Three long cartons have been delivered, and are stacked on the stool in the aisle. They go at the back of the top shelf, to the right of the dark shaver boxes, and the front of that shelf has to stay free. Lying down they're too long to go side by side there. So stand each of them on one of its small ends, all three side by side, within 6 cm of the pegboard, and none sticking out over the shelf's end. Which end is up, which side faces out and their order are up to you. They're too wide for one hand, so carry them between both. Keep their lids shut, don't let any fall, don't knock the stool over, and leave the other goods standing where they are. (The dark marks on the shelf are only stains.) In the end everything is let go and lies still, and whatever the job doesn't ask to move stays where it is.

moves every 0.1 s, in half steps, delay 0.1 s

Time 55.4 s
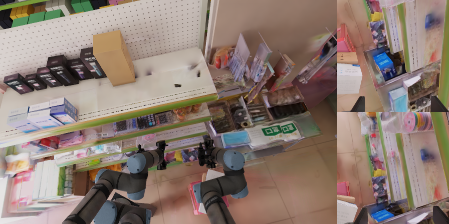C563 R522768320470589534498463593088 L473768319536587535499463593088

R523540475494506501500 L522542483494504501500
R525538477494504501500 L522540483494504501500
R525538477494504501500 L522540483494504501500
R525538477492504501500 L520540483494504501500
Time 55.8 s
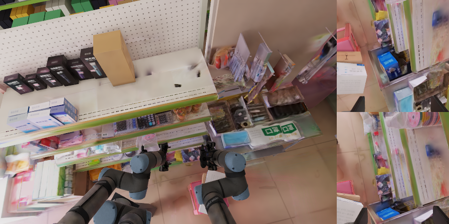C563 R525772318471590533500466594088 L476772317536588532501466594088

R523540477492504501500 L520540483492504501500
R523540475492504499500 L520540483492504501500
R523540475492504499500 L520542483492504499500
R523540475492504499500 L520540483492504499500
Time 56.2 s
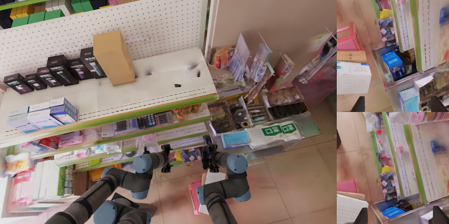C563 R527777315471591530502469595088 L478777316536589528502469595088

R525540477492504501500 L522540485494504499500
R523540477494506501500 L522540483494504501500
R523540477494506501500 L522540483494504501500
R523540477494506501500 L522540483492504501500
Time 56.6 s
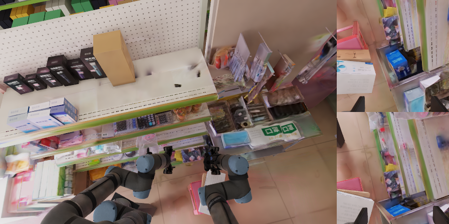C563 R530782312472592528503472596088 L481782314537589525504471596088

R523540477492504501500 L520540485492504501500
R523540475492504501500 L520540485492504501500
R523540475492504501500 L521540487492504501500
R523540475492504501500 L522538485492504501500
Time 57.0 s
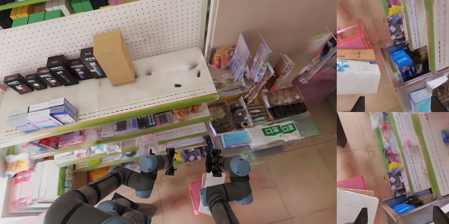C563 R533786310472592526505474596088 L484787312537590522506475597088

R525540475492504501500 L522538485494504501500
R523540477492504501500 L522538485494504501500
R523540477492504501500 L522538485494504501500
R523540477492504501500 L523538487492504501500
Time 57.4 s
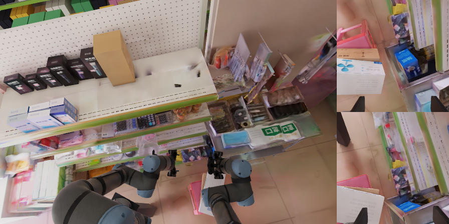C563 R535791307472593524507477597088 L486791310537591518507478597088

R523540477492506501500 L523538487492504501500
R523540475492506501500 L523540487492504501500
R523540475492506501500 L522540485492504501500
R523540475492504501500 L522540485492504501500
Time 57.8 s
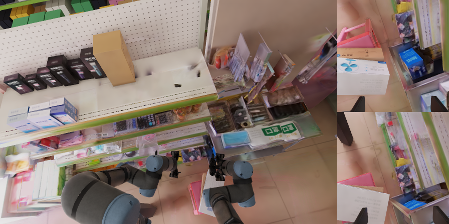C563 R538796305472594521509480598088 L489796309537592515509481598088

R523540475492504501500 L522540485492504501500
R523540477492504501500 L522538485492504501500
R523540477492504501500 L522538485492504501500
R523540477492504501500 L522538485492504501500
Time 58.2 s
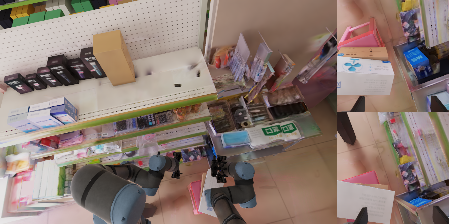C563 R541801302472594519511483598088 L492801307537592511511484598088

R523540475492504501500 L522538485494504501500
R523540475492506501500 L523540487494506501500
R523540475492506501500 L523540487492506501500
R523540475492506501500 L523540487492506501500
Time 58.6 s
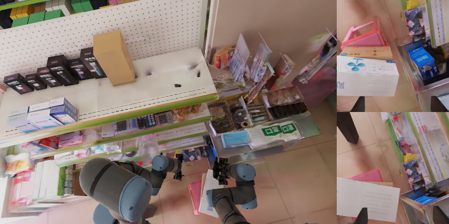C563 R543805299472595516512487598088 L495805305537593507513487598088

R521540475492506501500 L522540485492504501500
R521538475492504501500 L522538485492504501500
R521538475492504501500 L522538485492504501500
R521538477492504501500 L522538485492504501500
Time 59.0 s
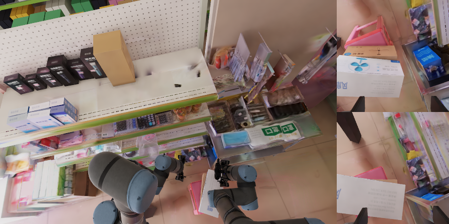C563 R546810297472595514515490598088 L497810303537593504515490598088

R523540477492504501500 L522538485492504501500
R523540477492504501500 L522540485492504501500
R523540475490504501500 L522540485492504501500
R523540475490504501500 L522540485492504501500
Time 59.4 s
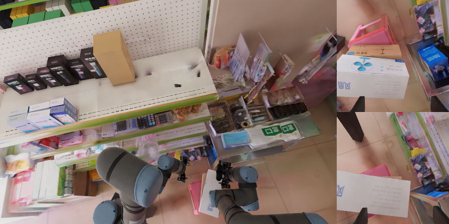C563 R548815294472595511516493598088 L500815302536593500517494598088

R521540475490506501500 L522540485492504501500
R521538477492506503500 L520538485492504501500
R521538477492506503500 L520538485492504501500
R521538477492504503500 L520538485492504501500
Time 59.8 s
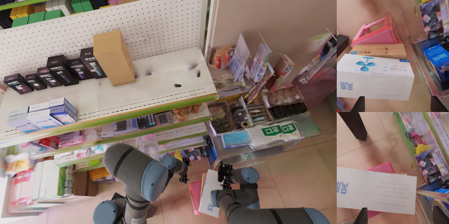C563 R551820291472596508518497598088 L503820300536593496518497598088

R521538477492504503500 L523540487492504501500
R521540477492504501500 L522540485492506501500
R521540477492504501500 L522540485492506503500
R521540477492504501500 L522540485492506503500
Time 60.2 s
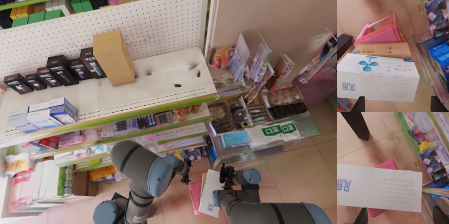C563 R554824288471596506520500598088 L505824298535593492520500598088

R521540477492504501500 L522540485492504503500
R521538477492506503500 L522540485492504503500
R521538477492506503500 L522540485492504501500
R521538477492506503500 L522540485490504501500
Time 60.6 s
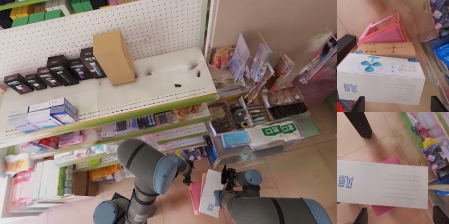C563 R556829286471596503522504598088 L508829297534593489522503597088

R521538477492504503500 L520540483490504501500
R521538477492504501500 L520540483490504503500
R521538477492504501500 L520540483492504503500
R521540477492504501500 L522540483492504503500
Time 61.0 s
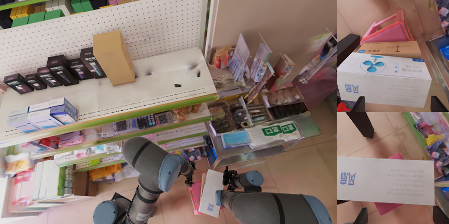C563 R559834283470595501524507597088 L511834295533593485524507597088

R521540477490504503500 L522540485492504503500
R522540479492504503500 L522540485492504503500
R521538477490504503500 L522540485492504503500
R521538477492504503500 L520538485492504503500
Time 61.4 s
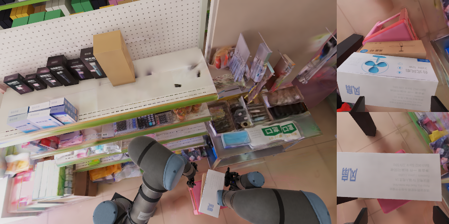C563 R561838281469595498525510596088 L514838293532593481525510596088

R519536477492504503500 L520536485492504501500
R520534479492504503500 L518534486492504501500
R518532482492504503500 L516532486492504501500
R516530482494504501500 L515530488492504503500
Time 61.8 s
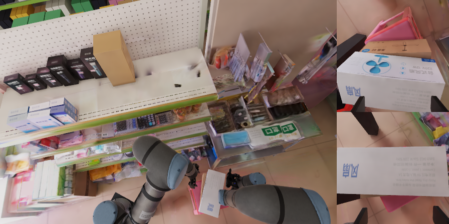C563 R563843278468595495526514595088 L516843291531592478527514595088

R514526484494504501500 L513526488494504503500
R512524486494504501500 L513524490494502503500
R513520488 L511522491
R511518489 L511520493496502501500
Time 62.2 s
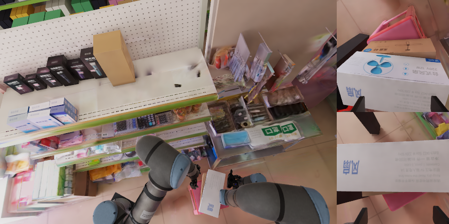C563 R565846276468594493528516595088 L518846290530592475528516595088

R511518489 L509518493
R509516489496502502500 L507516493496502501500
R509514491 L507514493
R507512491 L505512493
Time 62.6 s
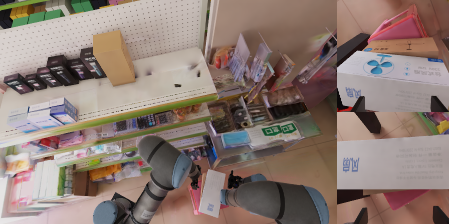C563 R566848275467594492529517594088 L519848289530592474529518594088

R505510491 L505510495
R505510493 L503510496498502502500
R505508493498502500500 L503510496
R505508495 L503510496
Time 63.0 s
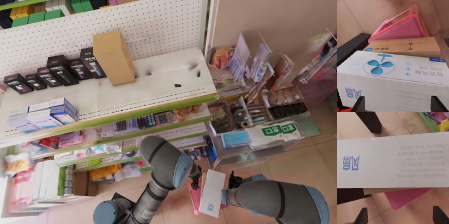C563 R567850274467594492529518594088 L520850289529592473529518594088

R503508496 L503508496
R503506496 L502508498498500500500
R503506496498500500500 L502508498
R505506495 L502508498
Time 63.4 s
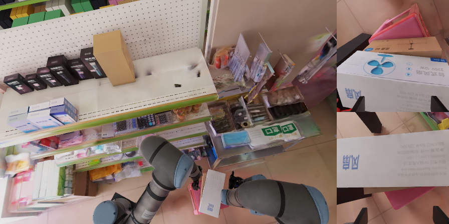C563 R567851274467594492529519594088 L521851288529592472530519594088

R505506495 L502508498496500501500
R505506493496502501500 L502506498
R503506494 L502506498
R503508494 L501506496
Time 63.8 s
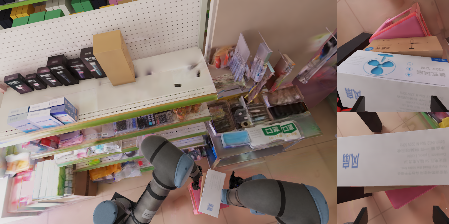C563 R568851274467594491529520594088 L521851288529591471530520593088

R503508496 L503508496
R503506496 L503506496
R503504496 L502504498
R504502498
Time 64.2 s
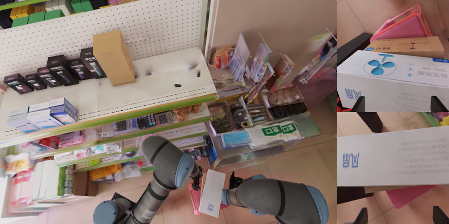C563 R568852273466594490530520593088 L521852288529591471530521593088

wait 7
R496512497 L501512496
R493522495 L501524492500502500500
R491534493 L503534490
R489540491 L504542487
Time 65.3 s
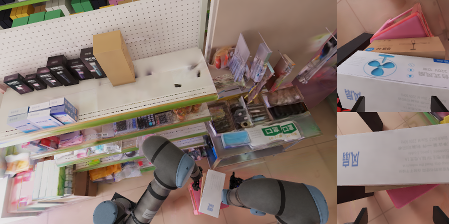C563 R569854272466594490530521593088 L521854287529591471530521593088

R489544491 L506544487
R489546491 L506546487
R489546491 L506546487
R489546491 L506546485
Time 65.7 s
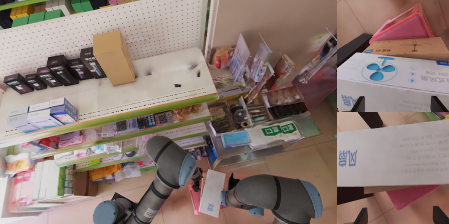C563 R567859271466594490530521593088 L522859286528591470530521593088

R489548491 L506548487
R489548493 L506548487
R489548495 L507548489
R489548495 L507548491
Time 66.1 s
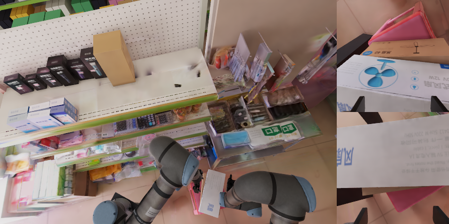C563 R566864270466594490530521593088 L523864284528591470530521593088

R490548497500502500500 L507548491500502500500
R490548497 L507548491
R490548497 L507548491
R490548497 L507548491
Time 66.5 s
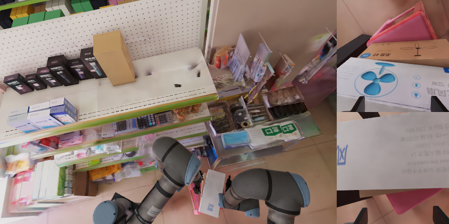C563 R565870270466594490531521593088 L523870283528591470531521593088

R486546500 L509548493
R484546502 L513546492
R482546504 L515546492
R480546505 L519546494
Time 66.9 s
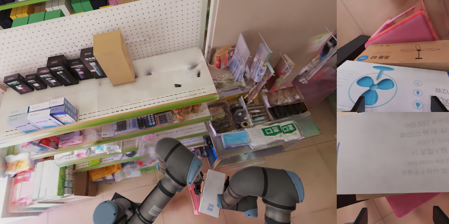C563 R564876269466594490531521593088 L524876282528591470531521593088

R479546507 L519546494
R483538506 L517538494
R483528506 L517528494
R483516506 L515516494
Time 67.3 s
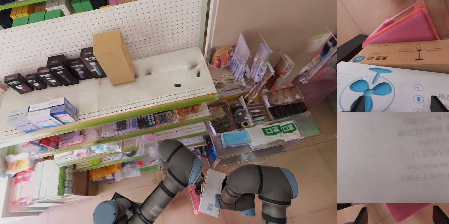C563 R562881270466594490531521593088 L526881282528591470531521593088

R485508506 L515508494
R485504506 L515504494
R487502506 L513502494
R489500505 L512502497
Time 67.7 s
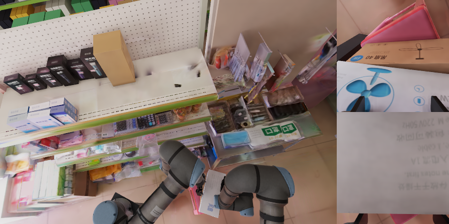C563 R560883270466594490531521593088 L528883281528591470531521593088

R490500503 L510500497
R490500503 L508500497
R491488505 L506488497
R489476507504498501500 L506474499502500498500
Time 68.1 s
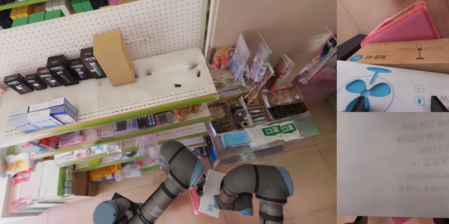C563 R560883270467594490531521593088 L528883281528591470531521593088

R489464509 L504462499
R490452513506498501500 L504452503504498498500
R490448515508498501500 L505448505506498497500
R490446515508498501500 L505446505506498497500
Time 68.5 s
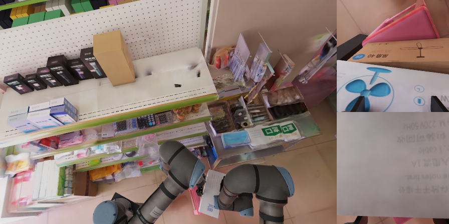C563 R559880270467594490531520593088 L528880281527592471530521593088

R488446518508498499500 L503446506507498495500
R488446518508496499500 L503446506507498495500
R488448520510496499500 L503446508509496495500
R488446520510496499500 L501446508509496495500
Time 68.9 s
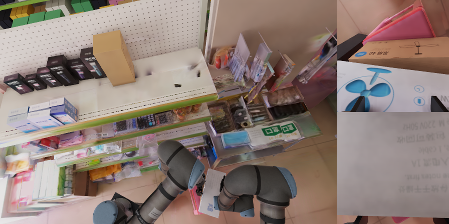C563 R559874271468594492530518594088 L527874281528592473530518594088

R486446520512496498500 L501444510509496495500
R486448520512496498500 L501446508509496495500
R488458518508496499500 L503456508507498495500
R490470513506498501500 L505468505505498495500
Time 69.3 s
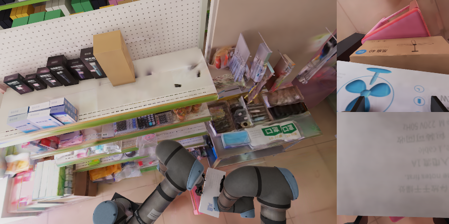C563 R558868273469595495529514595088 L526869282530593477528514595088

R491480511 L506478503
R493488511 L508486503
R493492509 L508490503
R493492509 L508492503
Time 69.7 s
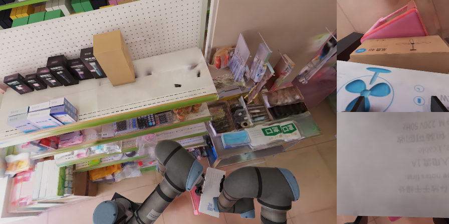C563 R558866273469595496528513595088 L526866282530593479527513595088

R493494509 L508492503
R493494509 L508492501
R493494509 L508492501
R493494509 L508492501
R493494509 L508492501
R493494509 L508492501
R493494509 L508492501
R493494509 L508492503
R493494509 L508494503
R491482511504498501500 L507482505504500498500
R490470515508498501500 L505470505506498497500
R488460518510496499500 L503460508508498497500
R486454520512496498500 L501452508509496495500
R486450520512494498500 L499448510509496495500
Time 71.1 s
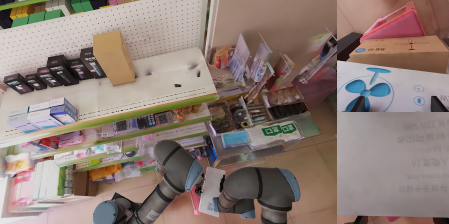C563 R557864274470595498527511596088 L525864283531593481527511596088

R487448522512494498500 L499446510511496495500
R487448522512494498500 L499446510511496495500
R487448522512494498500 L499446510511496495500
R486448520512496498500 L499446510511496495500
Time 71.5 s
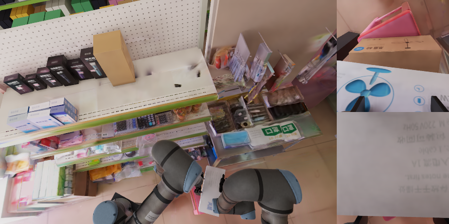C563 R556858276471596501525507596088 L524859284532593485525507597088

R486448520512496498500 L499446510511496495500
R484448520512496498500 L497446510511496495500
R485448522512494500500 L497446510511496495500
R485448522512494500500 L498446512511496495500
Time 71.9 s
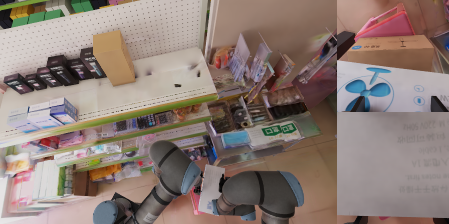C563 R556853277472596504524503597088 L523853285533594490523503597088

R485448522512494500500 L498446512511496495500
R485446522514494498500 L498446512512496497500
R485448522512494498500 L497448510512496497500
R487448522514494498500 L497448510512496497500
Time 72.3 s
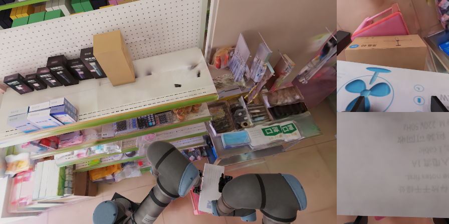C563 R554847279472596508522498598088 L522847286535594494522498598088

R485448522512494498500 L499448510511496495500
R485448522512494500500 L497448510511496495500
R485448522512494500500 L498446512511496495500
R485448522514494500500 L498446512511496495500
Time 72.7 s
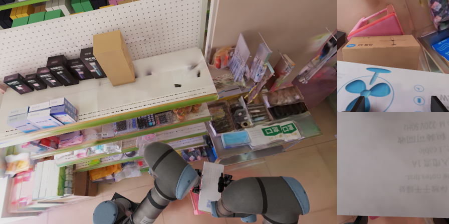C563 R553842281473596511520494598088 L521842288535594499520494598088

R485448522514494500500 L498446512512496497500
R485446522514494500500 L498446512512494497500
R485448522512494498500 L497448510512494497500
R484448520512494498500 L497448510512494497500
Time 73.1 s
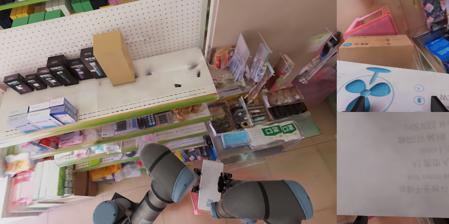C563 R552836283474595516517489598088 L520836289536593504517489598088

R484448520512494498500 L498446512512496497500
R484448520512494500500 L498446512512496497500
R484448520512494500500 L498446512512496497500
R485448522512494500500 L498446512513496494500
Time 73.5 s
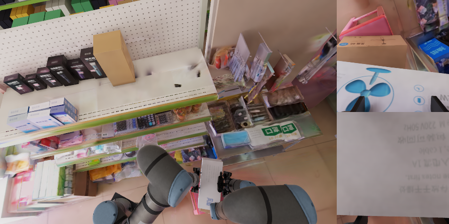C563 R551831285474595519515484598088 L519831290536593509515485598088

R485448522512494500500 L498446512513496494500
R485448522512494500500 L498446512513496494500
R484450520512494500500 L498448512512496497500
R484450520512494500500 L498448512512496497500
